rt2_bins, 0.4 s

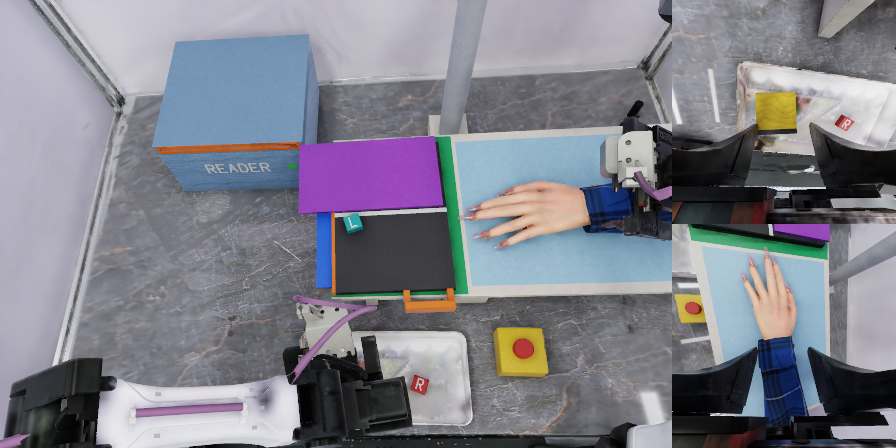R 343 -289 223, 26 66 -71, 95 -3 32, 80. L 105 77 50, 52 6 -85, 18 -98 4, 80. Camera -4 4 835, 43 11 -89, 6 -99 -10

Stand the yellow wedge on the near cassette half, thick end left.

0 128 128 128 128 128 128 0 130 128 131 129 128 127 1
